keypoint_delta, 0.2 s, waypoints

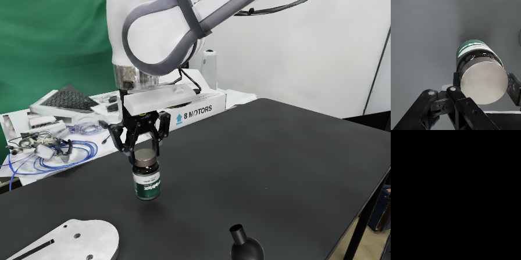R -120 310 496, 0 100 -1, -78 -1 -62, 54. Camera 463, 0 44 90, 100 0 0

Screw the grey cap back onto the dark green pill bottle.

R467498445468500475532500525
